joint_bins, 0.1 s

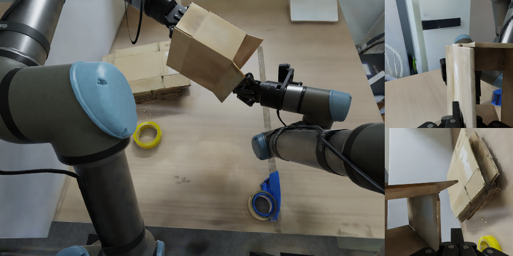R joints -69 -119 -124 41 135 74, 537 -39 220, 38 88 -27, -11 -25 -96, 0. L joints -82 -127 -53 -145 36 150, 621 41 346, -37 -87 -31, -92 39 0, 4. Camera 105 7 788, 44 9 -89, 9 -99 -5

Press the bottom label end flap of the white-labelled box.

128 133 129 122 128 128 0 128 128 128 128 128 128 1
